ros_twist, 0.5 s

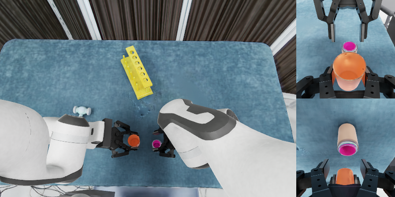R 281 -20 95, -5 57 -82, -100 -8 0, 52. L 274 66 87, 7 -82 -57, -100 -9 1, 41. Camera 137 -12 849, 39 5 -92, 9 -100 -2

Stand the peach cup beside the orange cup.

right_twist: {linear: {x: 0.001, y: 0.000, z: 0.001}, angular: {x: -0.01, y: 0.00, z: 0.00}}
right_gripper: {position: 0.012}
left_twist: {linear: {x: 0.000, y: 0.000, z: 0.000}, angular: {x: 0.00, y: 0.00, z: 0.00}}
left_gripper: {position: 0.001}
